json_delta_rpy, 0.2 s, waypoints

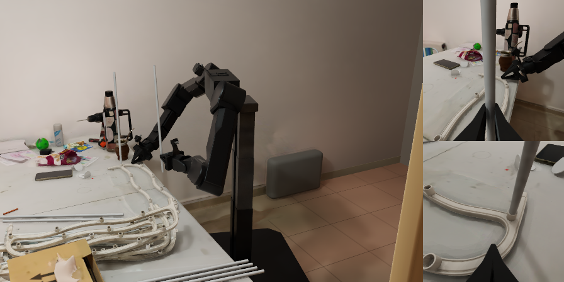R 526 -248 25, 69 57 -45, 65 -76 2, 0. L 384 22 154, 62 -79 -3, -79 -62 1, 9. Base. Camera 466 1899 910, -15 -93 -34, -99 16 0

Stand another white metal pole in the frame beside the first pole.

{"right": {"position": {"x": -5.7, "y": 0.0, "z": -5.5}, "rotation": {"roll": -0.5, "pitch": 1.6, "yaw": 0.8}}, "left": {"position": {"x": 18.9, "y": -53.3, "z": 0.9}, "rotation": {"roll": -1.1, "pitch": -0.3, "yaw": -5.3}, "grip": 0.00}}
